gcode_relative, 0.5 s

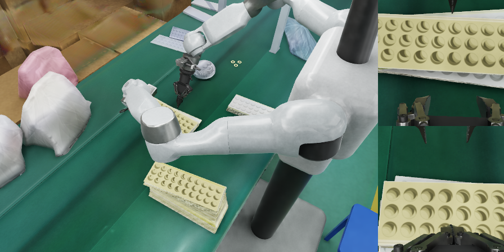R 566 -65 87, 1 42 -91, 100 -4 0, 0. L 569 70 88, -1 -38 -92, -100 3 0, 63. Camera 32 686 1031, 34 -55 -76, -85 -53 0

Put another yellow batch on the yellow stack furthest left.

T1 G91 G1 X18.1 Y-19.9 Z-11.8 A-0.9 B0.3 C-0.8 S0.0
T2 G91 G1 X20.6 Y-21.1 Z-11.9 A-0.2 B0.1 C-1.1 S62.5
